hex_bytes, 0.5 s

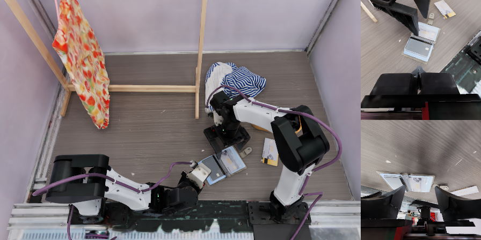R 154 927 395, -6 100 -5, 89 7 44, 87. L 43 917 274, 60 47 64, 73 -1 -68, 0. Camera 960, -2 87 50, 100 3 0

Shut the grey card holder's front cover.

7FD81F8848008008000017F480880A8007EE817FFF
